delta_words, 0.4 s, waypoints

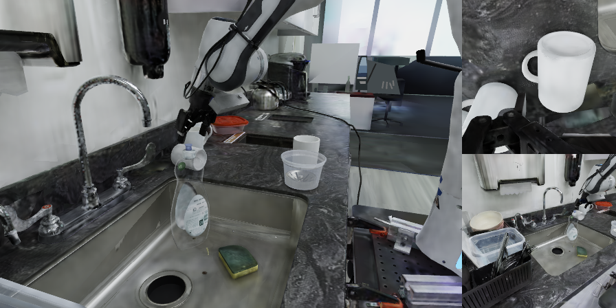R -117 249 855, -31 93 21, -58 0 -82, 83. Camera 487, 0 33 94, 100 0 0

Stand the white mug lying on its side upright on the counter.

R left 5 down 6 away 2 ccw 1 open 1
